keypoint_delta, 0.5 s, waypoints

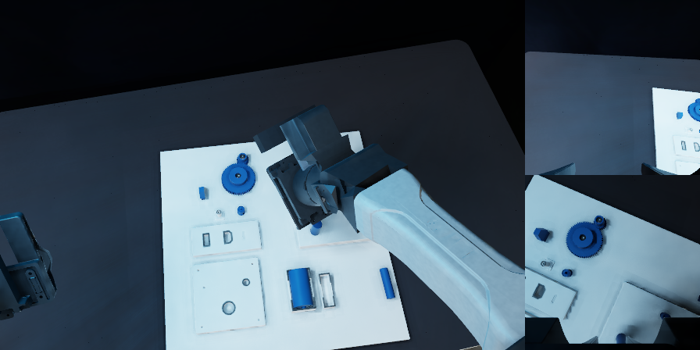R 70 681 253, -24 90 36, 85 1 52, 30. L -287 525 124, -17 64 75, 97 -1 23, 73. Camera 769, 0 91 42, 100 0 0

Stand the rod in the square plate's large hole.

R524515475495494514505494514 L500500500500501500500501500
